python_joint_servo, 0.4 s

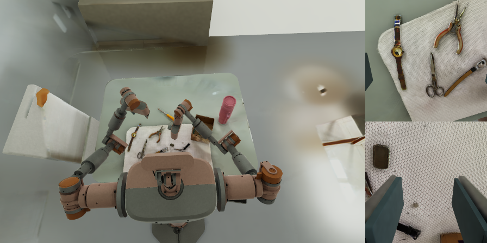R joints 148 -101 -132 -65 34 111 -23, 443 -24 84, 4 7 -100, 95 -33 1, 33. L joints -137 -100 128 -105 -27 136 -35, 489 180 282, 16 -6 -98, -37 -93 0, 78. Camera -151 -30 1334, 48 -3 -88, -6 -100 0
right.servo_j([2.591, -1.758, -2.296, -1.141, 0.598, 1.932, -0.400])
right.gripper.move(0.033)
left.servo_j([-2.390, -1.741, 2.232, -1.833, -0.463, 2.369, -0.618])
left.gripper.move(0.078)

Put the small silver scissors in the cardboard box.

right.servo_j([2.507, -1.737, -2.382, -1.336, 0.623, 2.065, -0.359])
right.gripper.move(0.032)
